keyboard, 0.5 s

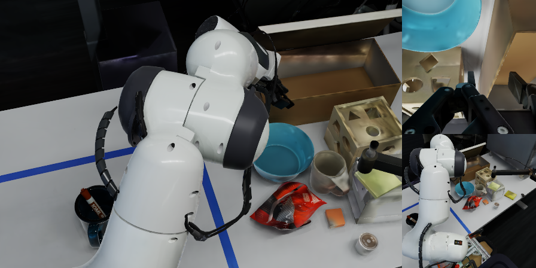R 225 980 894, 62 77 11, -20 1 98, 46. Camera 1129, 0 79 62, 100 0 0

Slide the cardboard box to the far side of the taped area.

> d14 f25 w4 x1
